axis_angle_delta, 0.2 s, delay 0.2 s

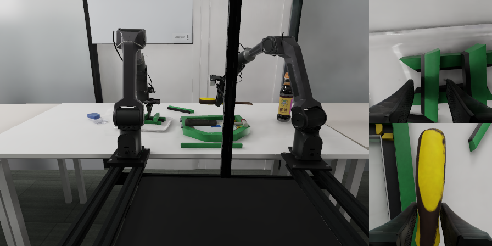R 418 -44 97, 20 35 -92, 98 -5 20, 31. L 372 320 47, 11 -2 -99, -19 -98 0, 41. Camera -757 90 386, 95 3 -32, 3 -100 -1

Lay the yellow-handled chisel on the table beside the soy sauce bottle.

right position: 8.9 -8.3 4.6; rotation: -0.06 -0.84 -0.54 17.8; gripper: 0.9
left position: 0.0 0.0 0.0; gripper: 4.0
